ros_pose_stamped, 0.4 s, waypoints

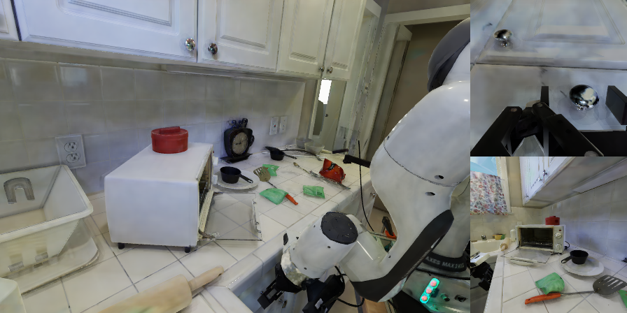R 383 146 -130, 33 -23 -91, 44 89 -6, 63. Camera 348 647 435, 29 -90 -31, -94 -33 6
pose: {position: {x: 0.3833, y: 0.1458, z: -0.1297}, orientation: {x: 0.217, y: 0.954, z: -0.078, w: 0.193}}
gripper: {position: 0.0626}

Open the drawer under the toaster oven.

pose: {position: {x: 0.3869, y: 0.1473, z: -0.1342}, orientation: {x: 0.218, y: 0.953, z: -0.075, w: 0.195}}
gripper: {position: 0.0635}
